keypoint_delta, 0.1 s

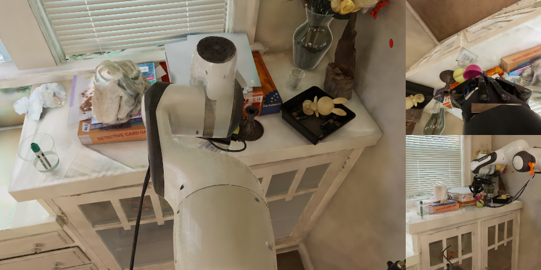R -2 647 561, -7 94 32, -97 -14 20, 6. Camera 757, 0 78 63, 100 0 0

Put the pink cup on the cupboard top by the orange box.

R460503495490498505501499501
